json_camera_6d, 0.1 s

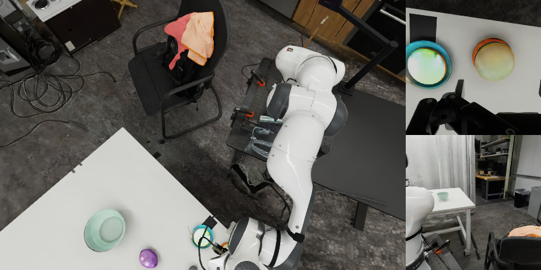R 101 459 850, -1 36 93, 82 53 -20, 88. Camera 1062, 0 -35 -94
{"arm": {"position": [0.101, 0.459, 0.850], "rotation": [0.566, -0.766, 0.305, 0.825, 0.529, -0.199], "gripper": 0.088}}

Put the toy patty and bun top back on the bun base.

{"arm": {"position": [0.106, 0.451, 0.849], "rotation": [0.565, -0.773, 0.289, 0.825, 0.527, -0.203], "gripper": 0.088}}
